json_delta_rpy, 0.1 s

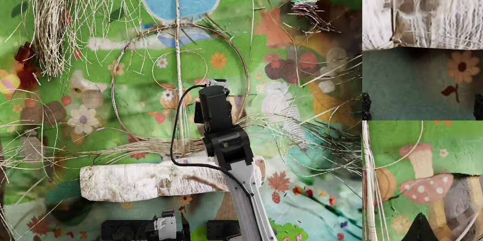R 500 -100 140, 43 -3 -90, -6 -100 1, 0. L 95 37 95, 34 5 -94, 10 -99 -1, 94. Camera 447 -6 722, -1 0 -100, 0 -100 0

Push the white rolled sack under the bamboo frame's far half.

{"right": {"position": {"x": 0.1, "y": 5.9, "z": -6.1}, "rotation": {"roll": 0.2, "pitch": 0.2, "yaw": 0.0}, "grip": 0.44}}
